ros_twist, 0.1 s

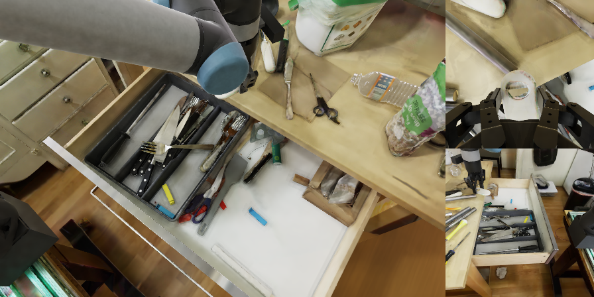R 628 -181 279, 2 -1 -100, -40 -91 0, 48. Camera 241 -459 833, 35 29 -89, 65 -76 0

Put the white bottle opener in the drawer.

twist: {linear: {x: -0.020, y: -0.013, z: 0.003}, angular: {x: 0.01, y: 0.02, z: -0.06}}
gripper: {position: 0.008}
